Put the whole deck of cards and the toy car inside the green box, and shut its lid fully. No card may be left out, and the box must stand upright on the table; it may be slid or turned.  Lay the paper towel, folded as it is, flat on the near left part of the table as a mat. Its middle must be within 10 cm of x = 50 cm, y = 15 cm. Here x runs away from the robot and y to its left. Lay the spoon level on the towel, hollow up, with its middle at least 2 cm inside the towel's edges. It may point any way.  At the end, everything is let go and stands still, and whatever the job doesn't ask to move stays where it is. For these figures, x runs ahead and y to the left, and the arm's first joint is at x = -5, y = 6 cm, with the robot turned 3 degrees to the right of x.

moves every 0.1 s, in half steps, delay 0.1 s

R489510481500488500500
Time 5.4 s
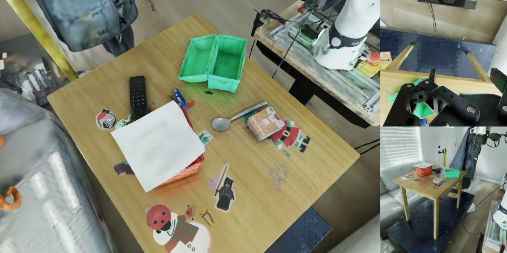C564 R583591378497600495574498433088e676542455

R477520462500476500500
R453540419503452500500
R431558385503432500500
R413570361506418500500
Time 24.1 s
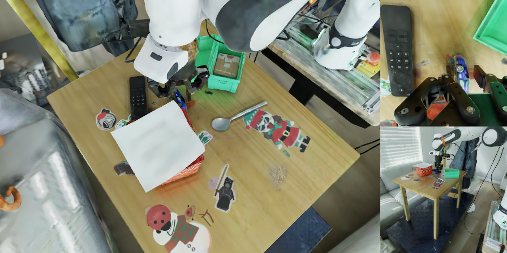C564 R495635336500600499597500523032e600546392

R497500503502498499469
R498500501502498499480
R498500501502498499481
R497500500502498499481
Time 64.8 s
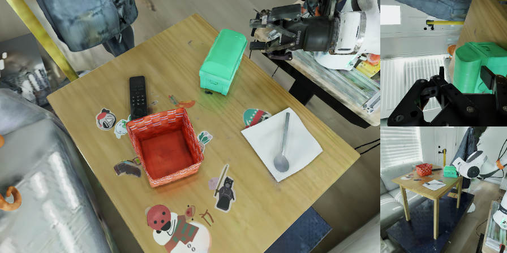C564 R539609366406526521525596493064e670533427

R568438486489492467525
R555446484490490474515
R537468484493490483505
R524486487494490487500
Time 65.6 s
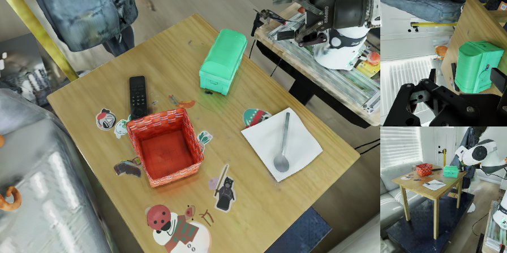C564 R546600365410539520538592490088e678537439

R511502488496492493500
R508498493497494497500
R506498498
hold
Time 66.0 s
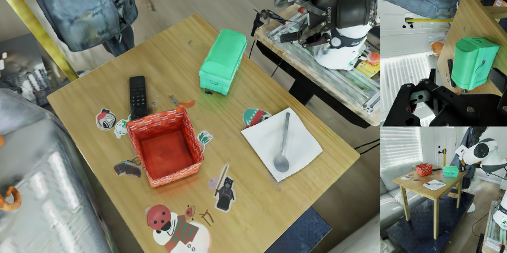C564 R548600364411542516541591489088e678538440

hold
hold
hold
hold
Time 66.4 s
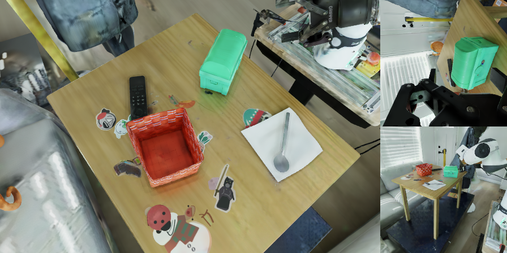C564 R548600364411542516541591490088e679538441

hold
hold
hold
hold
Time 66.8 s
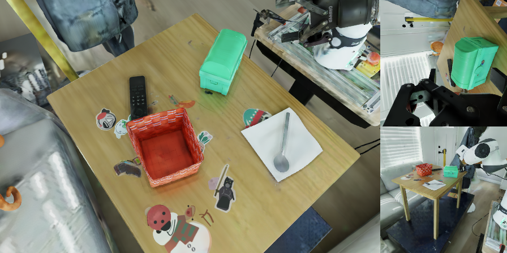C564 R548600364411542516541591490088e679538441

hold
hold
hold
hold
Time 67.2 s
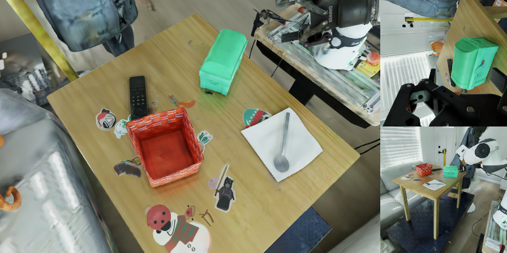C564 R548600364411542516541591490088e679538441

hold
hold
hold
hold
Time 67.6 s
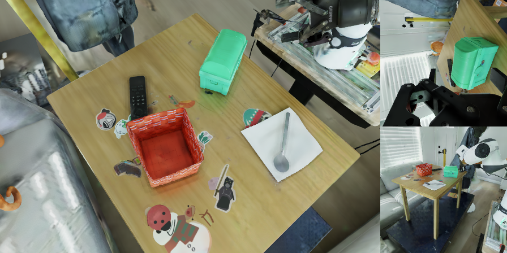C564 R548600364411542516541591490088e679538441

done
